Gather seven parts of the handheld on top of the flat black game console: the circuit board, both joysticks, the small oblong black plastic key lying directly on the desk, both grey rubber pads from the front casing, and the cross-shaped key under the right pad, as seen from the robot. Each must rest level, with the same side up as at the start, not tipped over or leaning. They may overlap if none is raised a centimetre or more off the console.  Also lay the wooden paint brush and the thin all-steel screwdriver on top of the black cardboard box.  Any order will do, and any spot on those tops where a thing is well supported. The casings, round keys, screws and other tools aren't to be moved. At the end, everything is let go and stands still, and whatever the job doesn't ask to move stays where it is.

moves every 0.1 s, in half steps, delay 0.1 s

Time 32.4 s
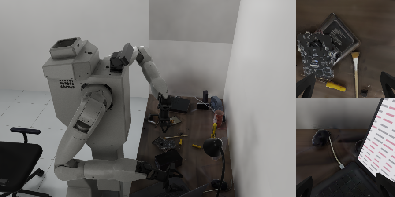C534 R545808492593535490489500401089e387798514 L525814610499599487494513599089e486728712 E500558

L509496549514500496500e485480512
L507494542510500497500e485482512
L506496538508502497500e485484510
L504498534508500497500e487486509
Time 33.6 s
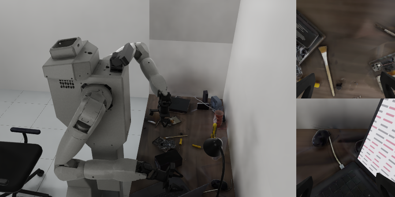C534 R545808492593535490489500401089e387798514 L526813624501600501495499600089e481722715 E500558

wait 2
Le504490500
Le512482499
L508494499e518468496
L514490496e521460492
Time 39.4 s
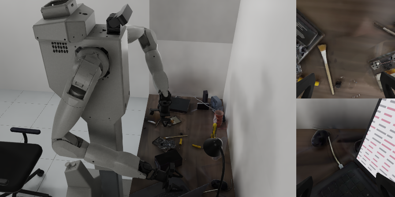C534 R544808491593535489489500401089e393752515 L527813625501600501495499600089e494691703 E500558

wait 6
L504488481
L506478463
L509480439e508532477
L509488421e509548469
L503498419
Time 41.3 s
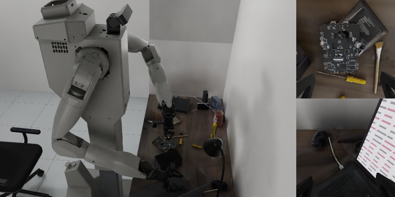C534 R545808491593535489489500401089e393752515 L530813591501600500496500600089e500712685 E500558

L503514494e481526490
L490522501
L476526505
L492514499
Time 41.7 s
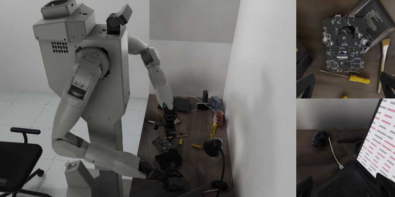C534 R545808491593535489489500401089e393752515 L532816590502600501495499600089e498716682 E500558

L499508494
L502508496
L500506498e487512495
Le488510497
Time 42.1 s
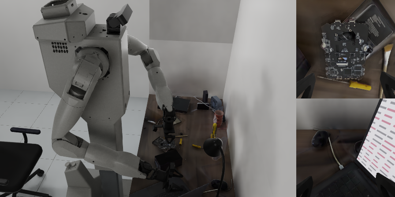C534 R545808491593535489489500401089e393752515 L532818589502600500495500600089e498717681 E500558

L492502501
L490502503
L496498502
L502496502
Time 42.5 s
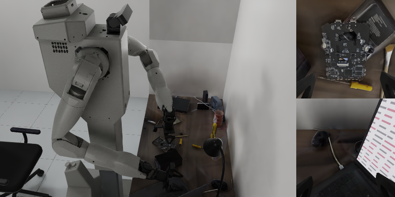C534 R545808491593535489489500401089e393752515 L531819589502600500495500600089e496719681 E500558

L502496500
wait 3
L500504500
L500510498
L498510498
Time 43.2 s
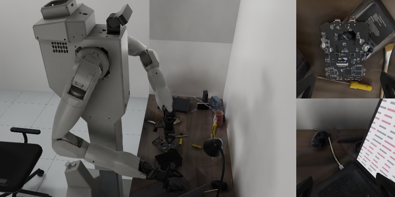C534 R545808491593535489489500401089e393752515 L532819590502600501495499600089e496719681 E500558

L496510496
L498512496
L498512498500502500500
L496512496
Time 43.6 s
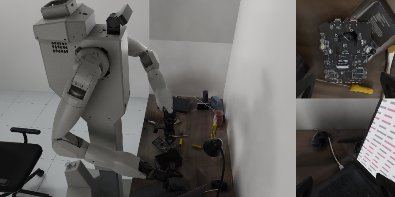C534 R545808491593535489489500401089e393752515 L532822589502600501495499600089e496720680 E500558

L496512496
L496510498
L496512498
L498514498
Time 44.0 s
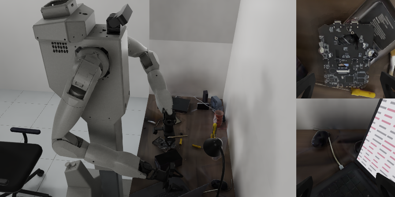C534 R545808491593535489489500401089e393752515 L532824589502600501495499600089e496721679 E500558

L498512498500502500500
L496510496
L498512496e489510495
L498512498e489510495
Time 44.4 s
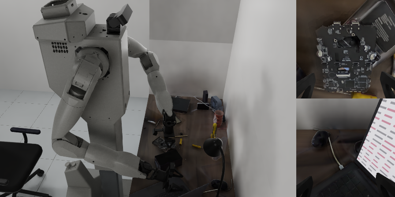C534 R545808491593535489489500401089e393752515 L532826589502600501496499600089e496722678 E500558

L492514499
L494514499
L498510498
L498508498
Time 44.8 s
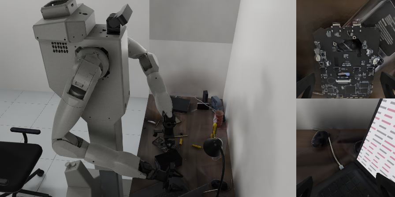C534 R545808491593535489489500401089e393752515 L532829589502600501496499600089e495723677 E500558

L496508498
L496510500
L496510500
L498506498
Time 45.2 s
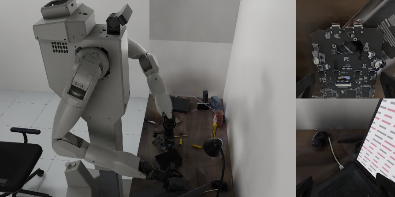C534 R545808491593535489489500401089e393752515 L532831589502600501496499600089e495724676 E500558

hold
L498498498500502500495
L498498498500502500495
L498498500500500500492
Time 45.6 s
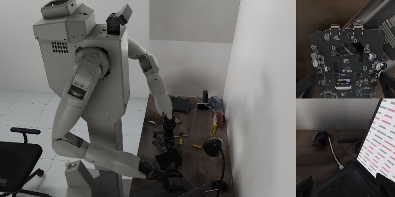C534 R545808491593535489489500401089e393752515 L532831589502600501496499600086e495724676 E500558

L500498498500500498492
L500498498500500498492
L498498498500500500492
L498498500500500500492
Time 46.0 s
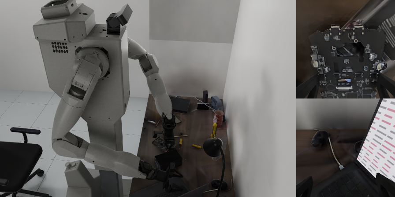C534 R545808491593535489489500401089e393752515 L532832589502600501497499600075e495724676 E500558

L498498500500500500492
L498498500500500500495
L500498500500500500495
L500498500500500500506
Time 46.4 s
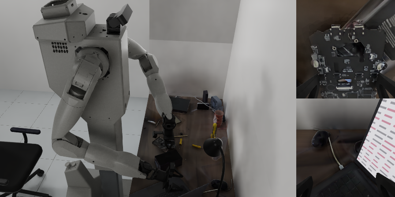C534 R545808491593535489489500401089e393752515 L532832589502600501497499600074e495724676 E500558

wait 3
L502496502
L506492501
L508486501
L508482503
L506474501
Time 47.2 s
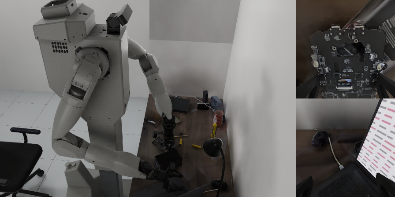C534 R545808491593535489489500401089e393752515 L531831588502600501497499600074e495724676 E500558

L506470503
L511476505
L511486505
L508492503
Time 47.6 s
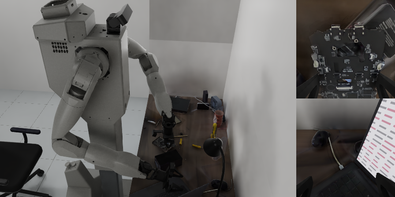C534 R545808491593535489489500401089e393752515 L531828588501600501497499600074e495723677 E500558

L506492503
L506492503
L504494502
L502496500
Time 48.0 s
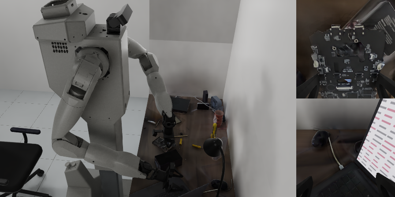C534 R545808491593535489489500401089e393752515 L531828588502600501497499600074e495723677 E500558

hold
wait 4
L503476512
L507454523
L518460550500502500500
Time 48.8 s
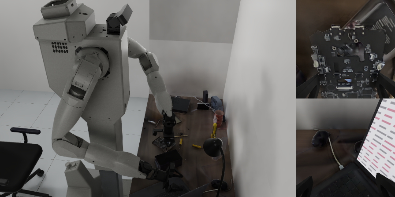C534 R545808491593535489489500401089e393752515 L531825589501600501497499600074e495722679 E500558

L526478572500504498500
L525490584502504500500
L514494559
L514496551500504500500
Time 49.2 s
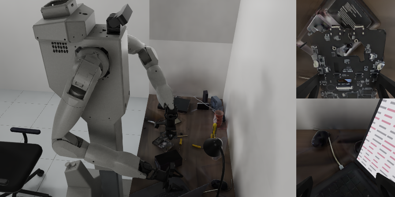C534 R545808491593535489489500401089e393752515 L535821602501600501500499600074e493715687 E500558

L516496555498506498500
L522496574500506498500
L519496568
L519496564502502500500
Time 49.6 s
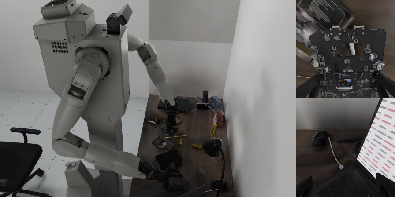C534 R545808491593535489489500401089e393752515 L538820611501600500504500600074e491711692 E500558

L517496565500504500500
L520496574502504500500
L517496563
L519498564502502500500
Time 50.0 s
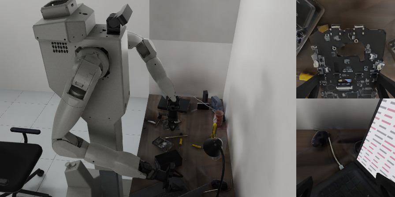C534 R545808491593535489489500401089e393752515 L541820623501600500507500600074e489706697 E500558

L517496565498506500500
L520496576500506500500
L517496565
L517496567504502498500
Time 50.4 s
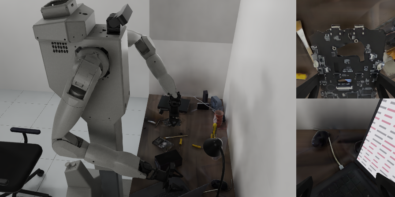C534 R545808491593535489489500401089e393752515 L545820637501600500510499600074e487701702 E500558

L517496567
L520496574500504500500
L517496563
L517496567504502500500
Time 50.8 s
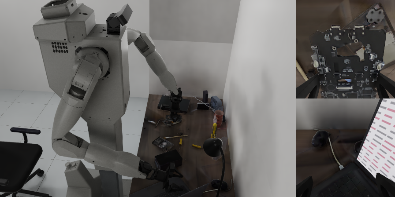C534 R545808491593535489489500401089e393752515 L548819646502600499513501599074e485698705 E500558

L517496567500506500500
L520496576502506500500
L517494561
L517494565502502500500
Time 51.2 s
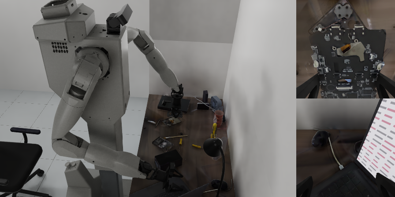C534 R545808491593535489489500401089e393752515 L551819657502600500517500599074e484694707 E500558

L517496565500504500500
L519496578502504500500
L514494559
L515494565502502500500
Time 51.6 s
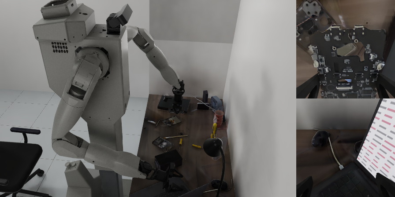C534 R545808491593535489489500401089e393752515 L554819669502600499520500598074e483692708 E500558

L517496567500504500500
L521496580502506500500
L516494559
L517492561504502500500
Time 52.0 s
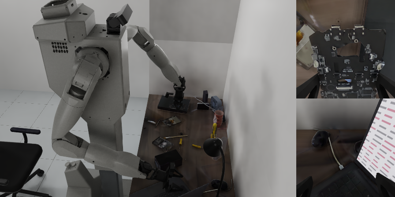C534 R545808491593535489489500401089e393752515 L557819681501600499523500597074e482690709 E500558

L517494563500504500500
L521494580502504500500
L518494558
L516496553502502498500
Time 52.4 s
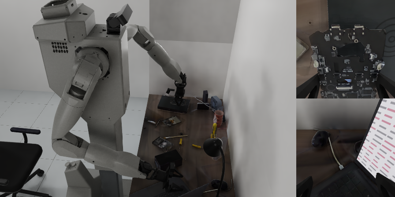C534 R545808491593535489489500401089e393752515 L560818693501600500526500597074e483689710 E500558

L513500549498506500500
L514502559
L518498550502502498500
L513498525
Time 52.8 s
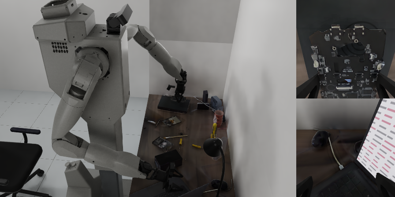C534 R545808491593535489489500401089e393752515 L562818704500600501528499596074e483688710 E500558

L507508511
L502518504e499520490
L500520504e499522490
L489524505
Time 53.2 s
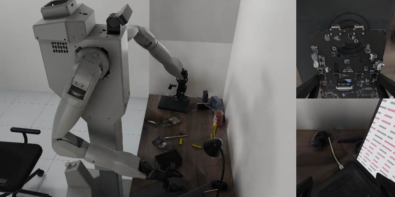C534 R545808491593535489489500401089e393752515 L566818706503600500529499596074e484690709 E500558

L481526508
L491518507
L501514506
L500512504
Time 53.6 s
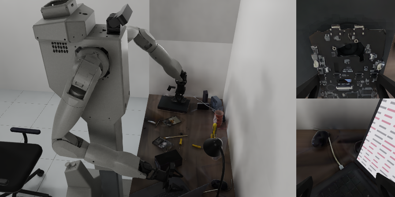C534 R545808491593535489489500401089e393752515 L563823708501600500529499596074e484692707 E500558

L500506502
hold
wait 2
L498504500
L498508500
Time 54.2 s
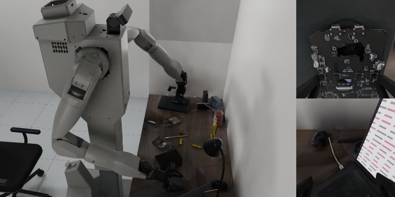C534 R545808491593535489489500401089e393752515 L564824708502600500529499596074e485693707 E500558

L498508498
L498508498
L498506498
L498506500
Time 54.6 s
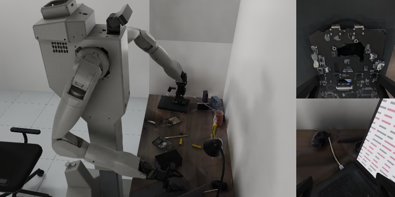C534 R545808491593535489489500401089e393752515 L564825708502600500529499596074e485694706 E500558

L498506500
L498504500
L498504498
L498506498
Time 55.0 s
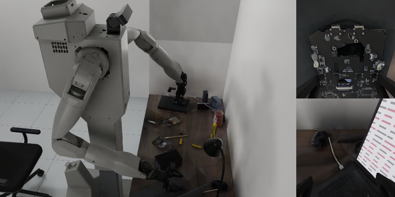C534 R545808491593535489489500401089e393752515 L564826708502600500529499596074e486695705 E500558

L498506500
L498506500
L498504500
L498504498
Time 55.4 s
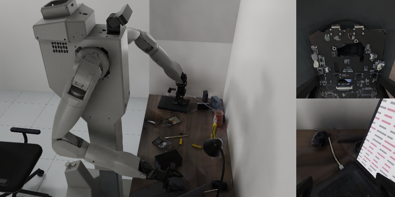C534 R545808491593535489489500401089e393752515 L564828708502600500529499596074e486696705 E500558

L496504500
L500500500
hold
hold
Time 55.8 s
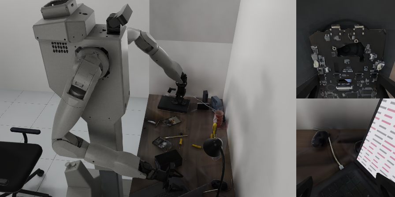C534 R545808491593535489489500401089e393752515 L564828708502600499529500596074e486696705 E500558

hold
L500500500500500500516
L500500500500500500516
L500502502502500500511
